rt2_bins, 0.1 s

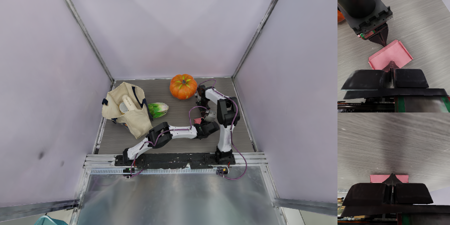R 336 -233 21, -4 -1 -100, 22 -98 0, 0. L 250 -237 44, 78 -33 -53, -39 -92 0, 0. Camera -170 16 951, 50 2 -87, -1 -100 -3

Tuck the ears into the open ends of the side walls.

0 127 128 128 128 128 128 254 128 128 128 128 128 128 255
